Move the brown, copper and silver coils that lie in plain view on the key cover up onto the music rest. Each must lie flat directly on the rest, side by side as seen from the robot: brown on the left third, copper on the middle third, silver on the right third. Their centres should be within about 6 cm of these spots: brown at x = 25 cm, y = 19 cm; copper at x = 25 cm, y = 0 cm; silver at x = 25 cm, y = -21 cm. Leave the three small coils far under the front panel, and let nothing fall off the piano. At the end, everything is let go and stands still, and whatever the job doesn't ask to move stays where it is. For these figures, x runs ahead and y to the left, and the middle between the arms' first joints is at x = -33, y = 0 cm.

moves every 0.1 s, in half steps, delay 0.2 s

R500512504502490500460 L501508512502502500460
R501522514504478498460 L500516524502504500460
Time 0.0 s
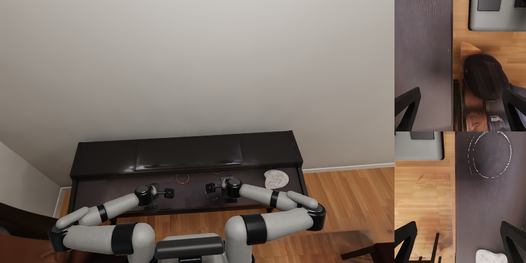C556 R531790351501600502492498600089e589702301 L440791340501600496509496400089e389703287

R503536518504468496460 L501526538504508502460
R502542520504464494469 L502530550508510503469
R499544518504462496484e489502515 L506532553508512501485e515516535
R501544518504462496495e489502515 L506534555506510500495e515516535
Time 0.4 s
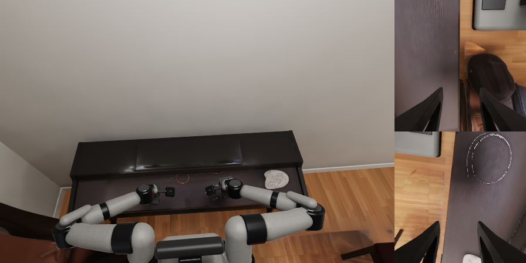C556 R531795354501600505476496597035e588703302 L440795345500600499506499400034e390706289

R502536530508462497500 L504532556508510501500
R497530538510462497500 L507530561508512501500
R498536526508462497500 L505534559508512503500
R498540520506460496500 L506536557508510503500
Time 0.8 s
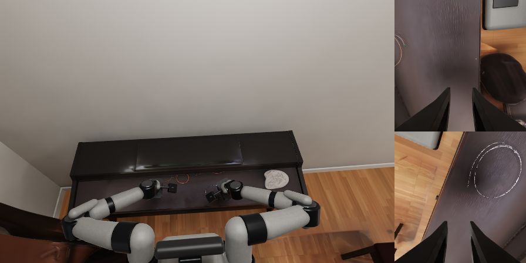C556 R530804356502600506451495587023e587705305 L442801355499600503498503400024e392711296

R501538514504460496500 L508536555508512501500
R501534518506462496500 L504536556508514501500
R498536520506462496500 L502538554508512501500
R499542518504464496500 L504538550508510501500
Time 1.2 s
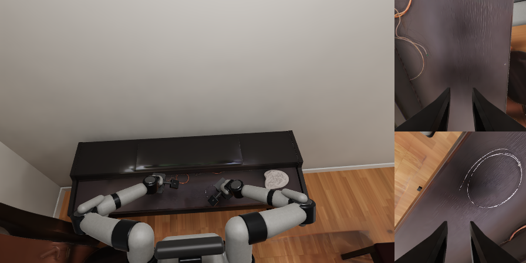C556 R530811360501599511429493570023e585708307 L443809366499600508490508401024e396717302

R499528512504476498500 L503526532506506500500
R499526512504480498500 L502522524504506500500
R499526514504478498500 L498522528506506500500
R501530514502480498500 L496522530506504502500
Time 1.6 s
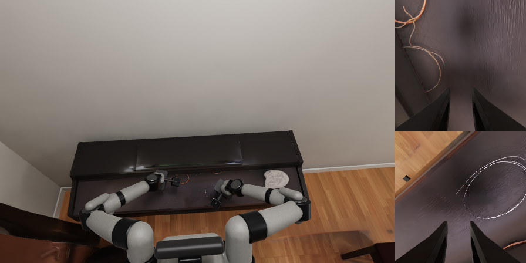C556 R529818363500599514415492553023e583712311 L444815374499599513483512402024e399723306

R499522512502484498500 L500520520
R499518512502484498500 L501516518502504500500
R499512512504486500500 L499512516
R503510512504490500500 L495510514504502500500
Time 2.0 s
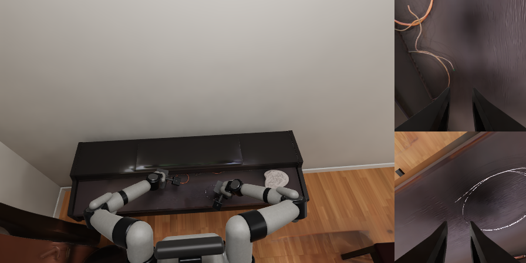C556 R529824363500599514409494542023e582715313 L444820379499599515480514403024e401726307

R503508510502490498500 L497508512
R501508510502490498500 L497508512
R499508510502492500500 L495508512502502502500
R501508510502492500500 L495508512
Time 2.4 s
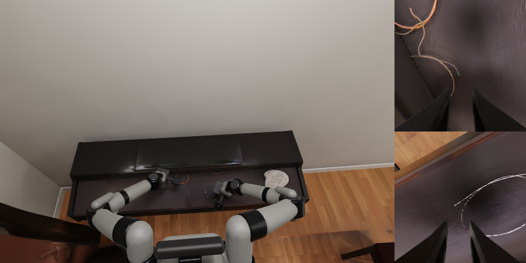C556 R529825364499599515407493537023e581716314 L444821380499599516480515403024e402727308

R503506508502494498500 L495506510502502500500
R504502506 L496502506
R502498506 L496500506
R504498506 L494500506
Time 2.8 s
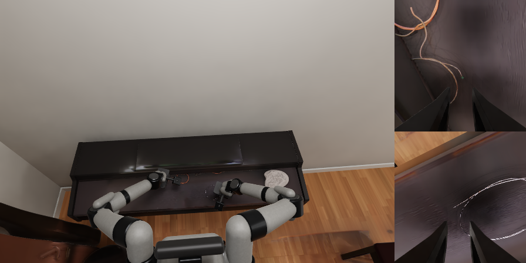C556 R529827365498599516406493533023e580717314 L445823381499599516478516404024e403728309

R504498506 L494500506
R504500506 L494498506
R504498504 L496498504
R502498502
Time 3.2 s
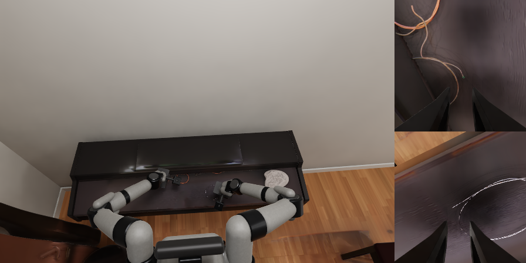C556 R529827365499599516406493533023e580717314 L444823382499599517478516404024e403728309

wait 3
R500500502 L498504502500502500500
R500502502 L496508504
L496510504500502502500
R502502502 L500512500500504500500
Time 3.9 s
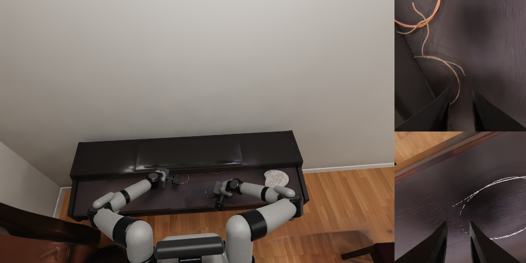C556 R529827366499599516406493532023e580717315 L443823382499599517478516404024e403729309

R500504502 L504512498
R500506502502500502500 L498512498500502500500
R498510500 L496512502
R500514498 L502510504500504500500
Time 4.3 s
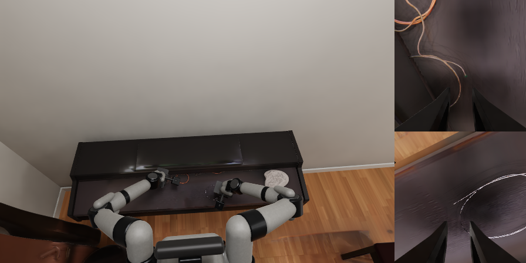C556 R529827366498599517406493532023e580717315 L442825383499598517476517404024e403729309

R502512500 L502510500
R498510502 L502510500
R498510502 L502510500
R500512500 L504512500
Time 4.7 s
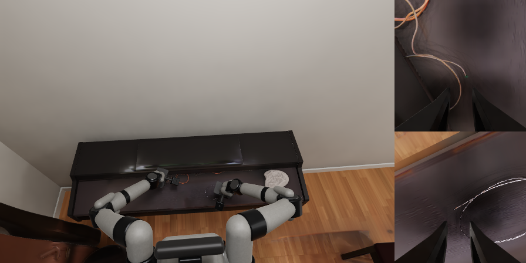C556 R529829366498599517406492532023e580718315 L442827384499598518474517405024e403730309

R500500500 L500500500
R500500500
L500500498
hold
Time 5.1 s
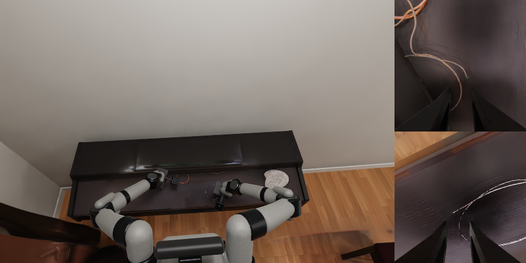C556 R529830366498599517406492532023e579719315 L442827384499598518474517405023e404731309

R500504500
R502506500
R500508502
R500510502
R498510500
R498510500
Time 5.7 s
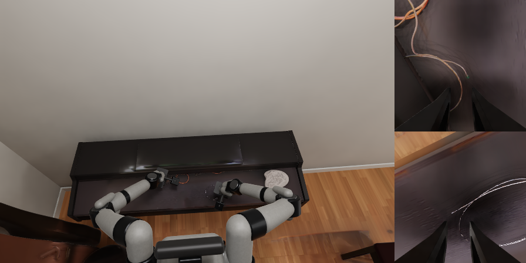C556 R529831367498599517406493532023e579720315 L442827384499598518474517405023e404731309

R500500500 L500500500
hold
R500500498
hold
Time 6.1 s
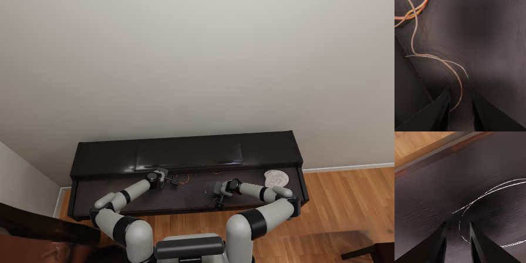C556 R529831367498599517406493532024e579720316 L442827384499598518474517405023e404731309

R500500498500500500476 L500500500500500500477
R498500500500500500476 L500502500500500500477
R500500500500500500489 L500502500500500500490
hold
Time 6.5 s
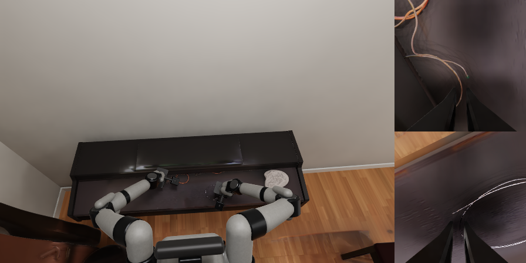C556 R529831367498599517406493532002e579720316 L442827384499598518474517405003e404731309

hold
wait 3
R502488504500504500499 L502504480
R501478510498508500499 L503508460
R504456520496514502499 L503512438
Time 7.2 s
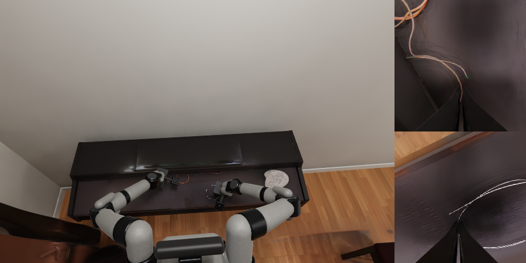C556 R529831367498599517406492532002e579719315 L442827384499598518474517405003e403730308

R509438537496520500499 L504514428
R513428541496522500499 L499496434
R509430537494522502499 L496480446496498500498
R508450523496516500499 L494476469
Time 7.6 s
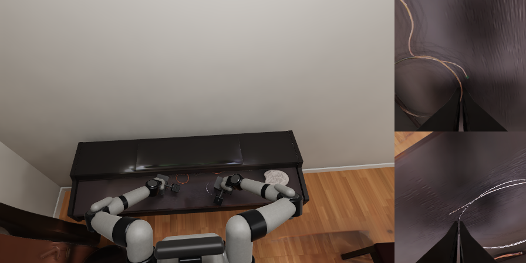C556 R530822371498599514409493542002e580716315 L443829373499598518473517405003e400729305

R510446527496516500499 L486438497496500500498
R508436529492520501499 L484402505492500499498
R511426543492524501499 L476378518490500501498
R512426551496522500499 L476374528492498501498
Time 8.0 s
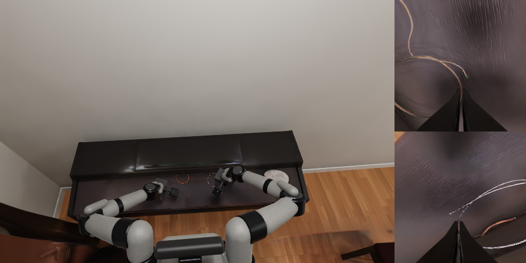C556 R531810377499600509417494555002e580710315 L441819366500599512474512404003e396721301

R512456531496516500499 L482414525494500502498
R505478516496508500499 L488452519
R499488508496506500499 L495480510
R501490508 L496486506496498500498
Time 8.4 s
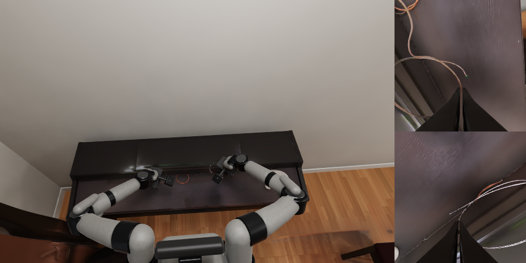C556 R533799385500600508423495564002e580707316 L438802372499599510474509404003e394711300

R499490508 L497482510
R502492506498504500499 L499482512
R500492506 L499486510498500500498
R500492506 L500488506
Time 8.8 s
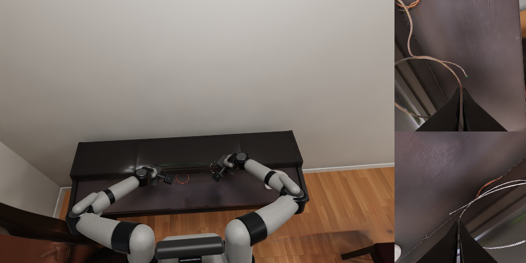C556 R534798386500600506425496566002e579707316 L437799373499600508474508404003e394710300

R502492506498502500499 L499486508
R502492504 L501486508
R500494504 L500488506
R498494502 L502492502
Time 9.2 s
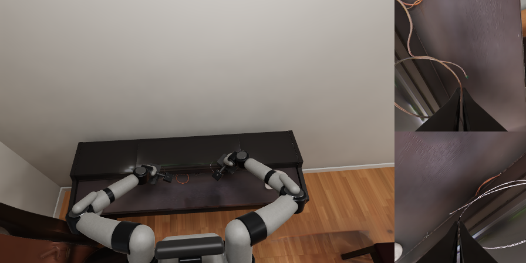C556 R534798387501600506426496567002e579707317 L436798374499600507475507404003e395710300

L502494500
L502496500
L502496500
L502496500
hold
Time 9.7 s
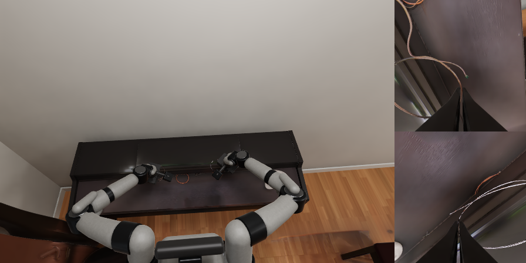C556 R534797388501600506426497567002e579707317 L436798374499600507474507404003e395709300

hold
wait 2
R504504524498508502499 L494502526496502500498
R508506549496516502499 L486504553
R509510563496518502499 L482506573496500498498
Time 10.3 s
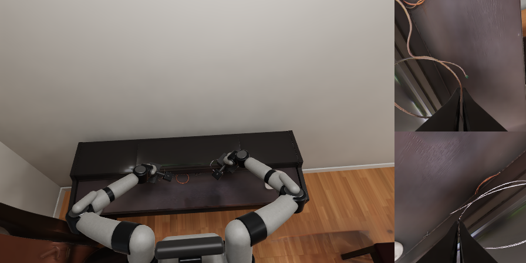C556 R534796389501600505427497568002e577708318 L436797376499600505474505404003e396710302

R504520552492516503499 L485514567494500500498
R502522548492516503499 L485518559494500500498
R503520544494514502499 L490518555494502500498
R499522534496510502499 L488520549
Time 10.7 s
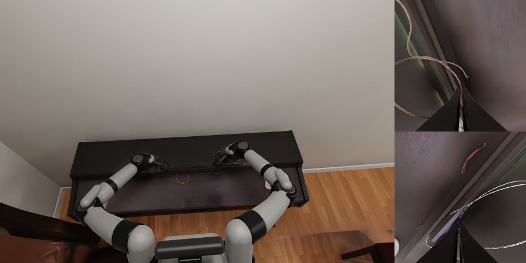C556 R537797401500600503436498577002e573712324 L432797389500600503475503403003e400714308

R500524524496508500499 L491520541496502502498
R503522518496506500499 L496518530
R503518516498504500499 L496514524
R501520510 L497518516
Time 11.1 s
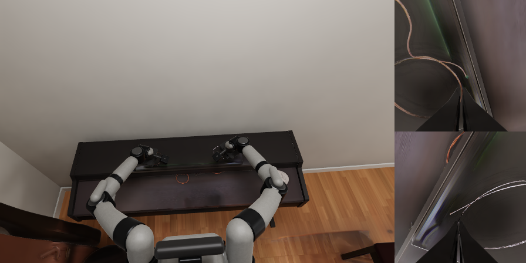C556 R537799409499600500443499582002e566717329 L430800399501600500475500403003e406719315

R500522504 L495522508
R500522500 L496524502
R502518502 L496518504
R504516502 L496516506
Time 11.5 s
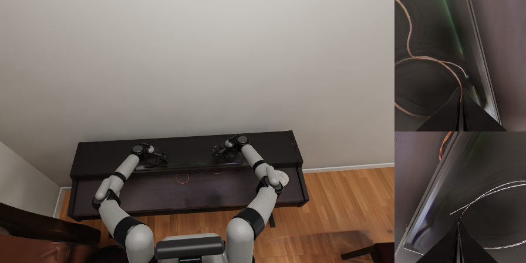C556 R537802411498600500443499582002e564719330 L430802402501600500474500403003e409721318

R502516502 L496514506
R500516502 L498516504
R500516502 L496516504
R502512502 L496512504
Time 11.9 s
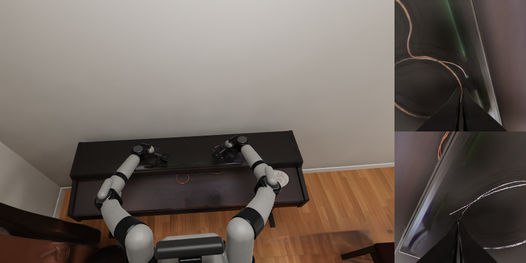C556 R538804412499600499443500583002e562720331 L429804403501600499474499403003e410722319

R502508500 L496508502
R502506498 L496506502
R502506498 L496504502
R502506500 L496504502
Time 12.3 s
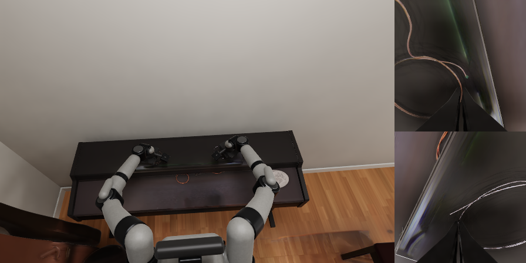C556 R538804412499600499443500582002e562721332 L429805403501600499474499403003e411723319

R502506500 L496504502
R502504498 L498504500
hold
hold
R498498500500500500523 L500500500498500500522
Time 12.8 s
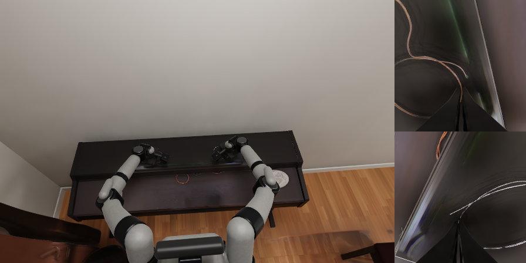C556 R538805412499600500443500582002e562721331 L429805403500600500474500403003e411723319

R500498500500500500523 L500500500498500500522
R500498500500500500518 L498500500498500500517
hold
hold
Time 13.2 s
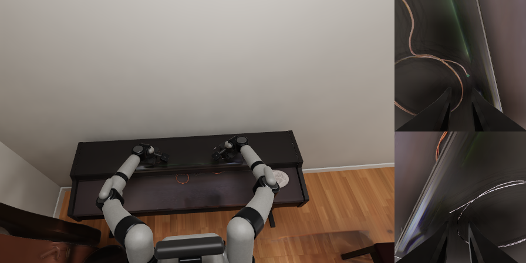C556 R537805412499600500443500582023e562721331 L429805403500600500474500403023e411723319

hold
R502476500 L502476496
R502452498 L504452494
R513436487 L524454482504498498500
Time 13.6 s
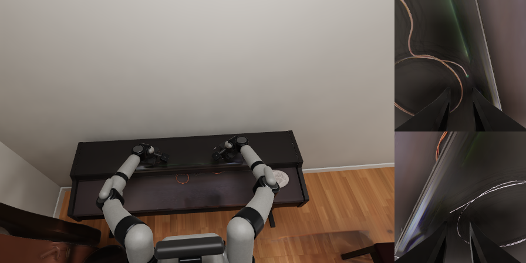C556 R537804412498600500443499582023e563720331 L429805403500600499474499404023e410722319

R524428478 L538468471508496501500
R534434471 L547488460508498501500
R534450475 L550500456506496498500
R528460478 L551500458508494499500
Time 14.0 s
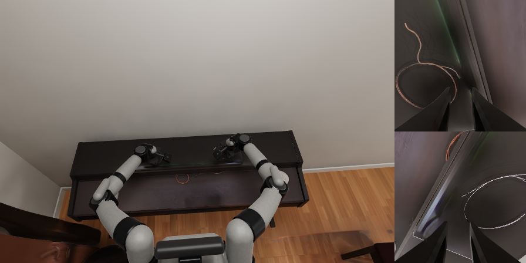C556 R539792408498600500442499581023e569713327 L436799397500600502474502403023e406719315

R522468480 L549500462508496499500
R513482487 L553504460508498499500
R508492497 L553508460508496501500
L553510458508496501500
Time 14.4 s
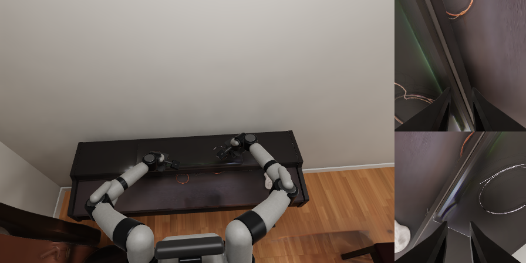C556 R544786405499600500442499582023e573708323 L447800389500600507477507403023e404718313

L553520466508498499500
L554532474508498499500
L552540474506498500500
L554552478504500498500
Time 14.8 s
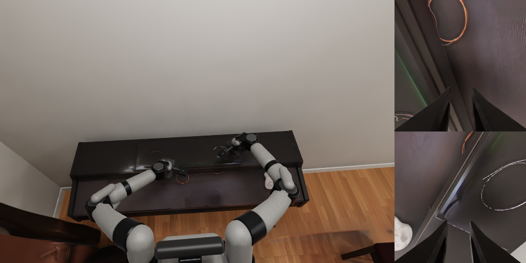C556 R544786404499600500443499582023e574708323 L456803383499599513480512403023e405721313

L545552493506500498500
L534550497
L521540494
L518530499502498500500
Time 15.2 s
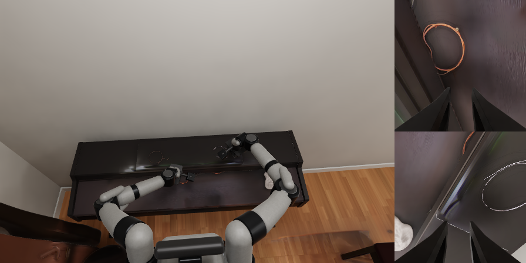C556 R544786404499600500443500582023e574708323 L465813380500599515480515403023e409727315

L514526501
L512526499
L510522499
L506518500504500500500
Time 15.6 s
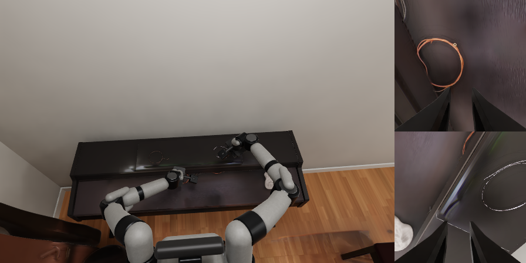C556 R544786404499600500443500582023e574708323 L468818380500599515481515403023e412732316

L506514500
L504514498
L504514500
L504512500
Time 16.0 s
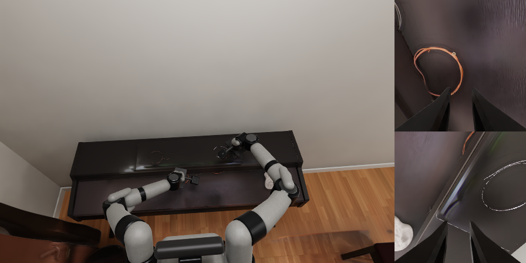C556 R544786404499600500443500582023e574708323 L469820380500599517481516403023e413734316

L506512498
L504508500
L502506498
L498502500
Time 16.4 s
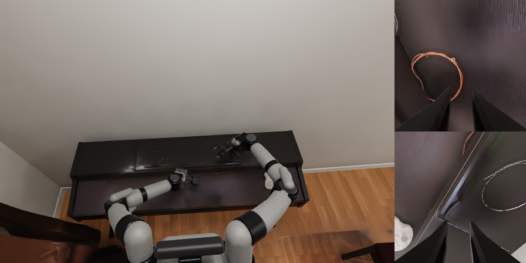C556 R544786404499600500443500582023e574708323 L470822380500599517481516403023e414735317

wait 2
L498506500
L498510500
L498514500500498502500
L502512500
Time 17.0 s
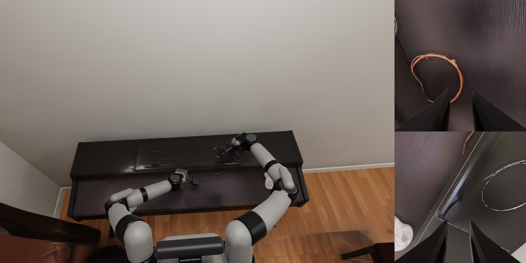C556 R544786404499600500443500582023e574708323 L470823380500599517481517403023e415736317

L502512500
L500510500
L500510500
L502510502
